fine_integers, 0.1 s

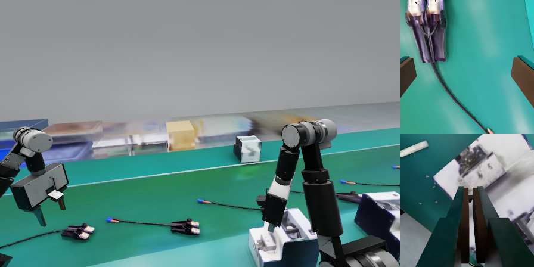R 550 -200 179, 7 4 -100, 85 -52 4, 3. L 648 524 146, 0 0 -100, -99 17 0, 70. Base. Camera 117 -1 626, 94 1 -34, 0 -100 -2
54996,-19994,17948,27364,15318,1315,268,64848,52393,14620,20251,-23987,-14,6987,0,0,0

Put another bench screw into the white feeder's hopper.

55085,-20957,18007,28123,13930,1362,0,64850,52422,14634,20251,-23990,-16,6931,-12,-1,-3
